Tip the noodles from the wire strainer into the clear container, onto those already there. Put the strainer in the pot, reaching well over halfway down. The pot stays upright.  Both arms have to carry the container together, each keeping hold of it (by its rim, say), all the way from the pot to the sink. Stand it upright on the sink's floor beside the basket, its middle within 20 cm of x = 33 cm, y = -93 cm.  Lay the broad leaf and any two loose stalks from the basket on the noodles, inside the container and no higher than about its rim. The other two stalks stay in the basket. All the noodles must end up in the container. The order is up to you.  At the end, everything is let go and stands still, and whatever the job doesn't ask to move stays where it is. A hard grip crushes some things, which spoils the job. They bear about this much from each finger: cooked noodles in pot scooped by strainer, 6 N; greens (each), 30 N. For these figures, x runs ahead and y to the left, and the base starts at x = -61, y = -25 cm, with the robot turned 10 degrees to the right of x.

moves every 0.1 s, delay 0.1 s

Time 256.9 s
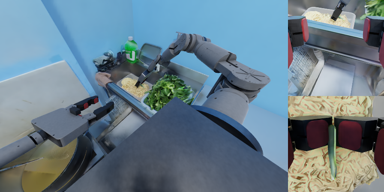C549 R485687455463588528560500580001e554544378 L437616337538542582590501457106e394620200 E458550

hold
hold
hold
hold
hold
R501500501500500499514
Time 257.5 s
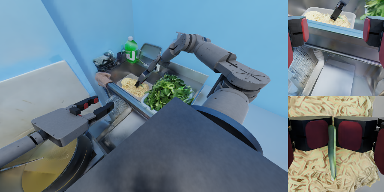C549 R485687455462588528560500580000e554544378 L437616337538542582590501457106e394620200 E458550

R500500500500500499514
R500500500500500500512
hold
R500500500500500500511
hold
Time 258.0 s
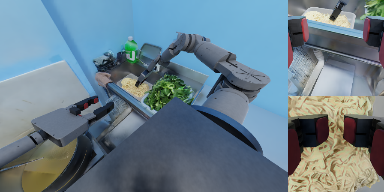C549 R484686455462588528560500580021e554544378 L437616337538542582590501457106e394620200 E458550

hold
hold
hold
hold
hold
